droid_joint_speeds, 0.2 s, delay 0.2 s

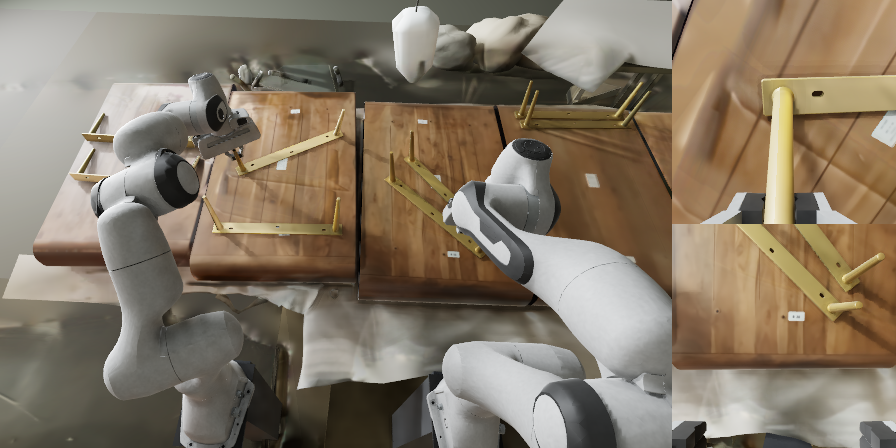R joints 1 -37 -1 -158 1 120 45, 336 -318 305, 0 2 -100, 0 -100 -2, 78. L joints 25 51 -25 -75 10 112 19, 703 385 124, -16 -19 -97, 48 -87 9, 14. Camera -182 4 1112, 54 3 -84, 5 -100 0

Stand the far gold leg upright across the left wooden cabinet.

[0.00, 0.00, 0.00, 0.00, 0.00, 0.00, 0.00, 0.00, -0.02, 0.07, 0.01, 0.13, 0.00, -0.07, 0.01, 1.00]
